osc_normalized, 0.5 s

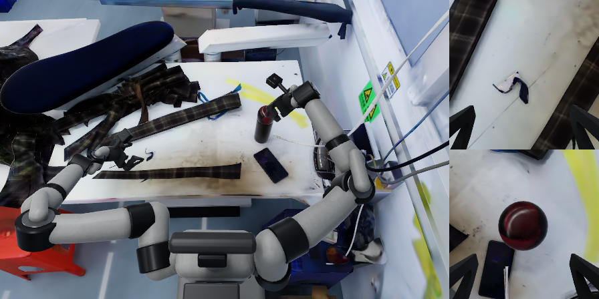R 532 -211 247, 34 32 -88, 70 -72 1, 89. L 420 344 98, 46 -54 -71, -76 -65 0, 89. Camera -109 -29 1057, 49 1 -87, 1 -100 0

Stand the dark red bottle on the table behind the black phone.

[0.000, 0.000, 0.000, 0.000, 0.000, 0.000, -1.00, 0.000, 0.000, 0.000, 0.000, 0.000, 0.000, -1.00]
